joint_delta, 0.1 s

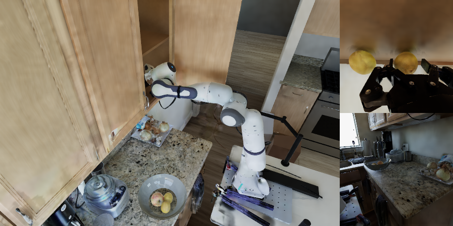R joints 13 16 -16 -82 23 152 -22, 828 8 536, 81 11 -58, -13 99 0, 79. Camera 114 932 1273, 33 -70 -64, -91 -42 0

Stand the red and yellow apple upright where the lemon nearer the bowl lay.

R504483497486491498506501
